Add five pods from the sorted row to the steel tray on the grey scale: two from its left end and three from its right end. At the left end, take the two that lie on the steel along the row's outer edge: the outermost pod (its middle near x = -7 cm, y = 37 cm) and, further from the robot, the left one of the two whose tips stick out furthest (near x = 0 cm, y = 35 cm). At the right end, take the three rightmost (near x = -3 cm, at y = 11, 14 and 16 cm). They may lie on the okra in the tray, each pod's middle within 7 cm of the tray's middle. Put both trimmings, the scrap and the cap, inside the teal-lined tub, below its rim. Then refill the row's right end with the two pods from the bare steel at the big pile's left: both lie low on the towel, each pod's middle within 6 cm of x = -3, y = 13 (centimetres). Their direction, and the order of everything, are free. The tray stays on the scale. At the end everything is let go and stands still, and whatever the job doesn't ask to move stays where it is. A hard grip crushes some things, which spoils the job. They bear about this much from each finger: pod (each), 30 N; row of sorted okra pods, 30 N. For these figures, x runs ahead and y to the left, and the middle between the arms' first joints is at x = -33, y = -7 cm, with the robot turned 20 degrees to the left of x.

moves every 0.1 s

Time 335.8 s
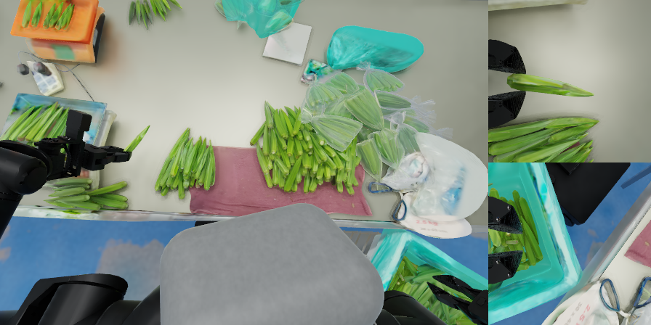C575 R649699208476593529578500563023e599604148 L397688311525589539592491462023e375608212

L447459512504499509490
L446462510503499508490
L442466508503499509490
L441467509504499509490
L441473508504499508490
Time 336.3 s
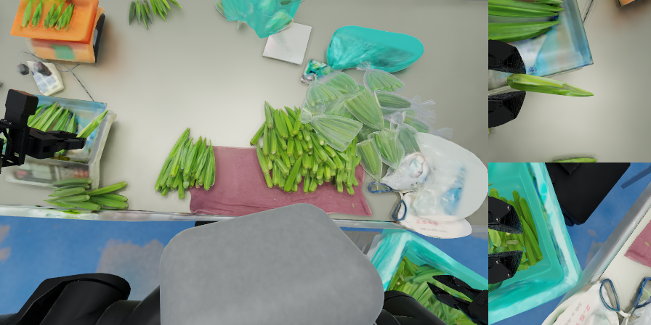C575 R649699208476593529578500563023e599604148 L368670317510589544592508462023e373600211

L438478508503499508490
L437484507503498508490
L437487508503498508490
L441495507503499508490
L443499508503499508490
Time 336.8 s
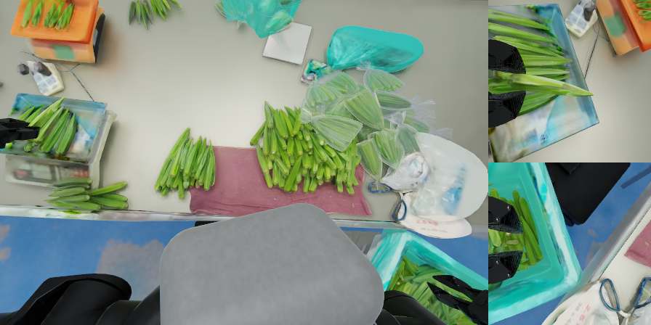C575 R649699208476593529578500563023e599604148 L337663322497586551590524464023e372594214

L450510506501499506490
L455516506501499505490
L469520503500499504490
L480522499499499503490
L491519498
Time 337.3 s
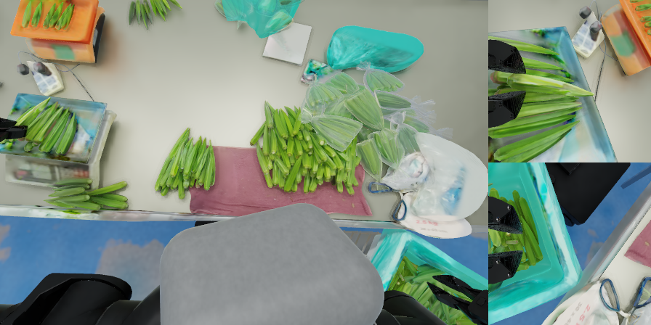C575 R649699208476593529578500563023e599604148 L321670326491584553589531466023e372588223

L493514497
L497508499499500500514
L498503499499500500508
L500501500500500500505
hold
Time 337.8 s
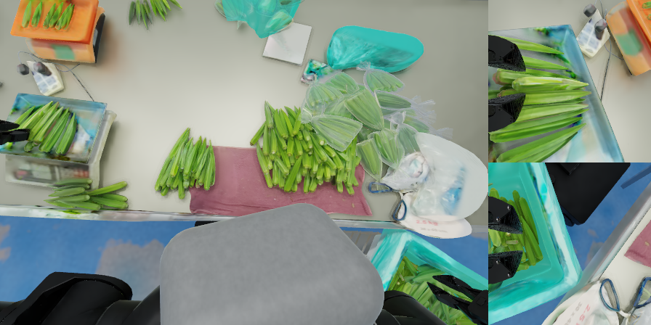C575 R649699208476593529578500563023e599604148 L320673325491585552589531465030e372587226

hold
hold
hold
L501494498
L501487496
L517481496500499497500
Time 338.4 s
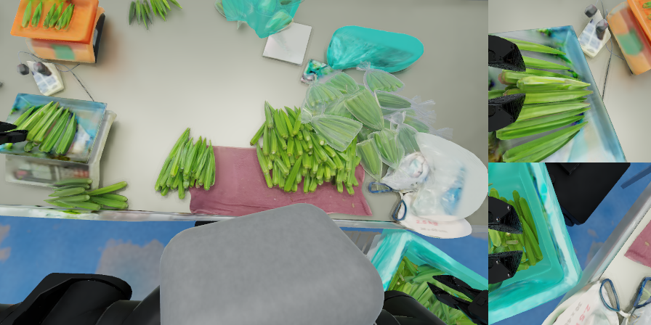C575 R649699208476593529578500563023e599604148 L321671323491586550589530465030e372589222

L532479494500500495500
L550480498500501492500
L558485497499500490500
L563493502498501490500
L565501505498501490500
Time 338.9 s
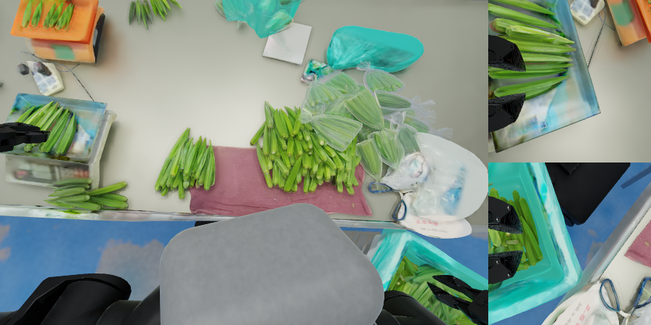C575 R649699208476593529578500563023e599604148 L348666320504588547592514465030e372595215

L565507508497501491500
L565511509496501490500
L564514511496502490500
L561516512496502491500
L559520510495501492500
